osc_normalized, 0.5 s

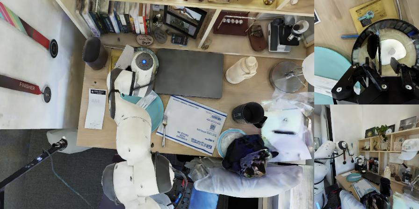R 657 257 69, 11 20 -97, 96 -26 6, 57. Camera 392 91 1285, 9 2 -100, 22 -97 0

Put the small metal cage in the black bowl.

[0.149, -0.359, 0.062, 0.122, -0.073, -0.193, -0.28]
